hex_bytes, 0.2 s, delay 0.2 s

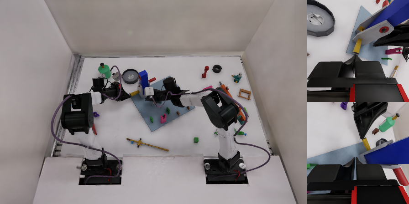R -49 888 533, -92 39 9, -7 -37 92, 2. L -157 896 564, 78 43 46, 63 -47 -62, 2. Camera 950, -1 87 50, 100 1 0

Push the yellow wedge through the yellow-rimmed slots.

800800800800800800FBA80F80A8277FB7FC805F95
